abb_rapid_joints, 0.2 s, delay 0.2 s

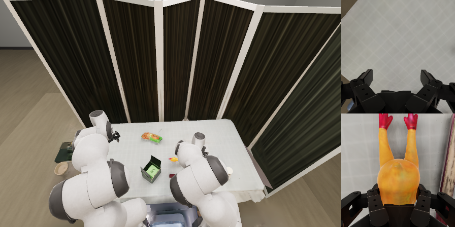R joints -95 -28 112 -145 47 145 24, 435 -171 62, -1 -3 -100, -100 1 1, 52. L joints 23 -9 0 -136 0 127 -71, 436 438 241, 0 0 -100, 77 -64 0, 85. Camera -107 33 1150, 70 0 -72, 2 -100 3
T_ROB_R: MoveAbsJ [-95.2,-28.2,112.5,-144.5,46.9,145.2,23.7], vmax, fine, tool0;
T_ROB_R: g_MoveTo 52.2;
T_ROB_L: MoveAbsJ [23.4,-8.8,-0.4,-136.1,-0.4,127.3,-71.4], vmax, fine, tool0;
T_ROB_L: g_MoveTo 84.7;

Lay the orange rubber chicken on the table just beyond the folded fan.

T_ROB_R: MoveAbsJ [-101.7,-28.5,119.5,-143.9,51.9,148.0,18.9], vmax, fine, tool0;
T_ROB_R: g_MoveTo 12.0;
T_ROB_L: g_MoveTo 84.5;
